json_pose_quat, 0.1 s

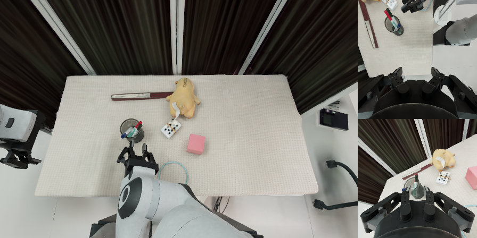R 351 169 155, 84 17 -51, -7 -90 -42, 38. L 305 418 303, -4 0 -100, -100 -1 4, 85. Camera 207 16 848, 36 1 -93, 6 -100 2
{"right": {"position": [0.351, 0.169, 0.155], "rotation": [0.173, -0.857, 0.137, -0.465], "gripper": 0.038}, "left": {"position": [0.305, 0.418, 0.303], "rotation": [0.017, 0.709, -0.705, -0.014], "gripper": 0.085}}

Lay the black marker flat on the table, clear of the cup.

{"right": {"position": [0.391, 0.177, 0.148], "rotation": [0.150, -0.858, 0.168, -0.462]}}
